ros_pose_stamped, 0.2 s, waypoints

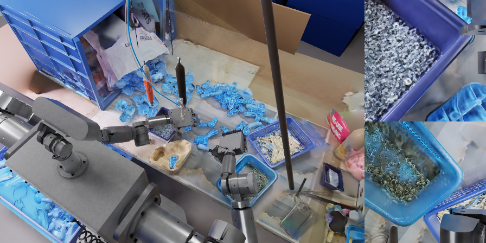R 485 -281 174, 2 -31 -95, -99 10 -6, 81, tips -59 -47 147, -84 -141 146, -59 -159 143, -6 -90 64. L 563 27 53, -4 23 -97, 97 -22 -9, 62, tips -57 74 134, -73 153 129, -41 158 128, -11 105 32. Camera -97 -384 1211, 49 31 -82, 52 -85 -1
right_pose: {position: {x: 0.4847, y: -0.2814, z: 0.1743}, orientation: {x: 0.660, y: -0.734, z: 0.126, w: 0.098}}
right_gripper: {position: 0.0814}
right_thumb: {thumb_x: -0.0587, thumb_y: -0.0474, thumb_z: 0.1468}
right_index: {index_x: -0.0836, index_y: -0.1408, index_z: 0.1458}
right_middle: {middle_x: -0.0588, middle_y: -0.1588, middle_z: 0.1431}
right_ring: {ring_x: -0.0056, ring_y: -0.0899, ring_z: 0.0636}
left_pose: {position: {x: 0.5630, y: 0.0267, z: 0.0533}, orientation: {x: -0.779, y: -0.616, z: -0.058, w: 0.102}}
left_gripper: {position: 0.0620}
left_thumb: {thumb_x: -0.0569, thumb_y: 0.0744, thumb_z: 0.1345}
left_index: {index_x: -0.0726, index_y: 0.1528, index_z: 0.1294}
left_middle: {middle_x: -0.0409, middle_y: 0.1582, middle_z: 0.1282}
left_ring: {ring_x: -0.0112, ring_y: 0.1051, ring_z: 0.0323}

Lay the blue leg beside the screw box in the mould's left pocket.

right_pose: {position: {x: 0.4848, y: -0.2814, z: 0.1744}, orientation: {x: 0.660, y: -0.734, z: 0.126, w: 0.098}}
right_gripper: {position: 0.0834}
right_thumb: {thumb_x: -0.0586, thumb_y: -0.0479, thumb_z: 0.1466}
right_index: {index_x: -0.0833, index_y: -0.1403, index_z: 0.1457}
right_middle: {middle_x: -0.0587, middle_y: -0.1587, middle_z: 0.1431}
right_ring: {ring_x: -0.0056, ring_y: -0.0900, ring_z: 0.0639}
left_pose: {position: {x: 0.5611, y: 0.0260, z: 0.0635}, orientation: {x: -0.779, y: -0.616, z: -0.062, w: 0.100}}
left_gripper: {position: 0.0601}
left_thumb: {thumb_x: -0.0566, thumb_y: 0.0743, thumb_z: 0.1345}
left_index: {index_x: -0.0722, index_y: 0.1521, index_z: 0.1292}
left_ring: {ring_x: -0.0112, ring_y: 0.1051, ring_z: 0.0324}
